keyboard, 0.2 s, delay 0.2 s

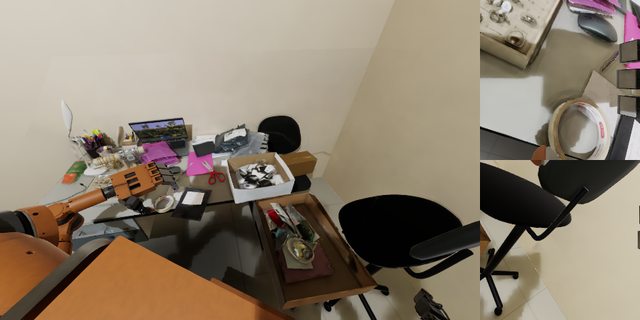R 531 572 86, 31 61 73, -68 -39 61, 114, tips -129 -30 147, -226 -162 111, -204 -195 108, -176 -221 95. L -390 598 471, -25 97 8, 9 -7 99, 97, tips -132 45 139, -189 156 122, -165 186 120, -137 210 109. Base. Head 22 38. Camera 644, 0 62 79, 100 1 0

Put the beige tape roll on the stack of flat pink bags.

L> a2 f4 k1 q1 x28 thumb 3 6 -3 index 15 -14 -2 middle 28 -26 9 ring 26 -26 8
